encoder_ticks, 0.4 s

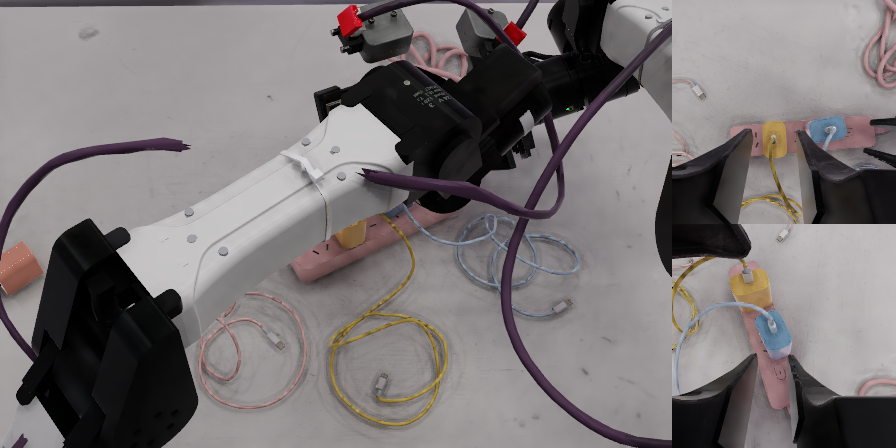R joints 3 139 122 -81 -70 -98, 445 -134 108, -10 93 -35, 99 11 -1, 24. L joints -53 139 139 -69 -54 -64, 406 -42 152, 77 32 -56, 37 -93 -2, 36. Camera -85 9 760, 56 -4 -83, -5 -100 1
2085,3631,3433,1129,1254,928,24,1444,3635,3624,1260,1438,1318,36

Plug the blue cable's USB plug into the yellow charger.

2120,3698,3524,1061,1255,884,24,1451,3584,3450,1386,1486,1333,31
